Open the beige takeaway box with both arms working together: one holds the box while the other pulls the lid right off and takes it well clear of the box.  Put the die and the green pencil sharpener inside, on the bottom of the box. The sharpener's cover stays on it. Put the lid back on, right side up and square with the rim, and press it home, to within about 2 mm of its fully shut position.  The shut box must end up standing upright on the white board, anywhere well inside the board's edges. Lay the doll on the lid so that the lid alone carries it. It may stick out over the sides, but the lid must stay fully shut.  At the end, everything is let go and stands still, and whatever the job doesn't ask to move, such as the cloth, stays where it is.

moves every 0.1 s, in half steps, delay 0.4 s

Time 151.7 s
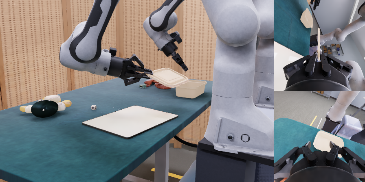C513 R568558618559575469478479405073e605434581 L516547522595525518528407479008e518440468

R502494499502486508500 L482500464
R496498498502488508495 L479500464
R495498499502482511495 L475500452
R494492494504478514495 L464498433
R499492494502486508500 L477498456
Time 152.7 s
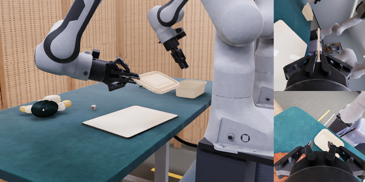C513 R565555617550586489511481402059e613427572 L502547496595525518529407479008e514442461

R496500498498486508500 L482500469
R495498491498482513493 L471498445
R496496489498478513493 L466498434
R494498490498478513495 L466498437
R497500495498488508500 L479500464
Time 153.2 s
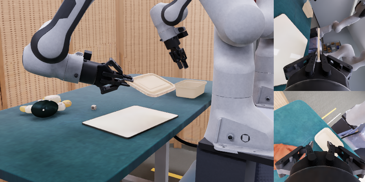C513 R563554616543590495527482405054e617424568 L496547485595525518529407479008e511444458

R497500495496488509494 L479500464
R493500492495482512494 L475500452
R493500488496480514500 L464498433
R497500490498486508500 L475498457
R495500491496486509495 L479498464
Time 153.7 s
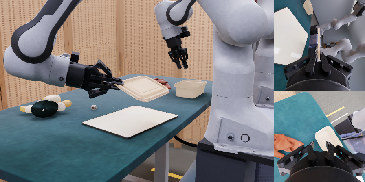C513 R562554614535594500544484412046e621422564 L489547470595525518529407479008e508447454

R491502492495482512495 L475500457
R493502488494480513500 L464498433
R498502492495486507500 L476498454
R496504493495488507500 L478500462
R494506494494482510500 L473500458
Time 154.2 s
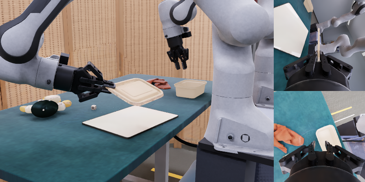C513 R559554612524597501560486422036e624421561 L482547457595525517529407479008e504452450

R494508490494478513500 L463498436
R499504494495486507500 L477498456
R498504497495490507500 L481498467
R496506498493486508500 L479500468
R498506497496490505500 L481498472
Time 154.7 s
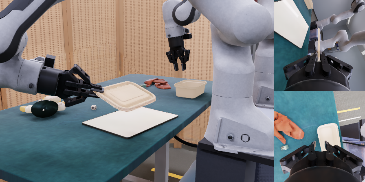C513 R558556610517599500572487432036e626421560 L475547444595525517529407479008e501457446

R501508497498492504500 L486498471
R496506498496490505500 L486498476
R499508498494490506500 L481500472
R500506500498494504500 L489500481
R498506501 L492500486
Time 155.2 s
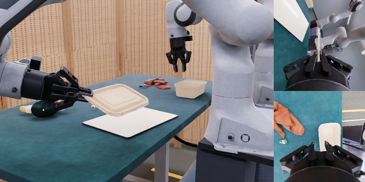C513 R558557609512599497580489441036e627420560 L470547434595525518529407479008e497463441

R499508498 L493498488
R499508498498498501500 L491498484
R500506500 L492500486
R498506501 L493500488
R498506501500496500500 L491498489
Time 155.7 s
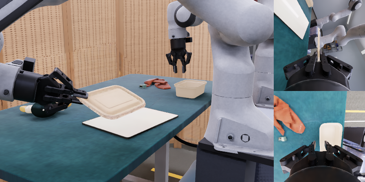C513 R557559609509599495583490445036e626420560 L467547429595525518529407479008e496467439

R498506501 L493498488
R498504501 L495498491
hold
hold
hold
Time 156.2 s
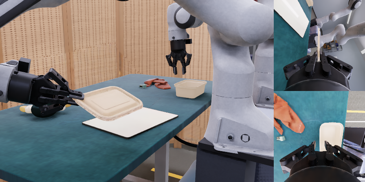C513 R557560608509599494584489447036e625421561 L465547426595525518529407479008e495469438

hold
hold
R501516497
R501532495
R501528495
R501520497501502502495
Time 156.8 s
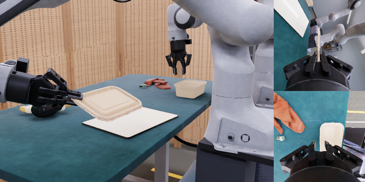C513 R557561608509599494584489447036e624421562 L465546425595525518528407479008e494470438

R499514498501502502495
R502520496
R501520497
R500508500
R500508500
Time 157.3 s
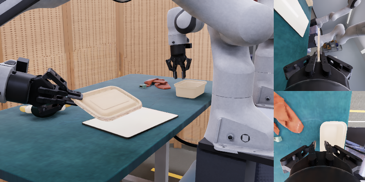C513 R557566608509599495584490447032e622422564 L465546425595525518528407478008e494470438

R502510499
R502516499
R502512499
R500506500500500500469
R501500502500500500469
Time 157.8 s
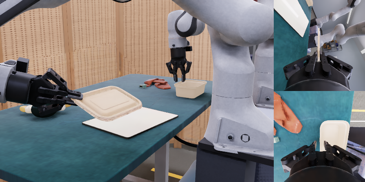C513 R558570607508599494584490446031e620423566 L465546425595525518528407478008e494470438

R501500502500500500473
R501500502500500500482
R501500502500500500492
hold
hold
